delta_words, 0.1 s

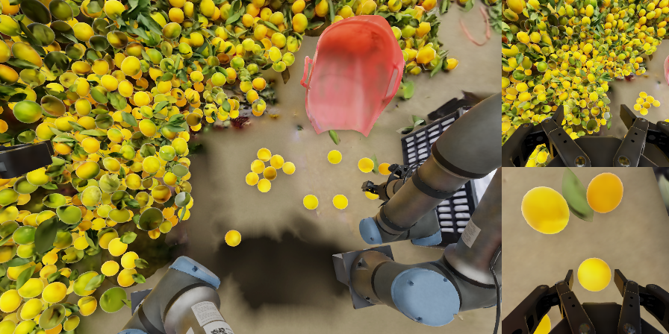R 574 936 105, 10 99 7, 89 -6 -46, 67. L -303 351 94, -6 87 48, 99 0 13, 88. Camera 958, 8 97 21, 100 -8 0

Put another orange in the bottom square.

R right 1 down 8 away 1 tipaway 0 close 39
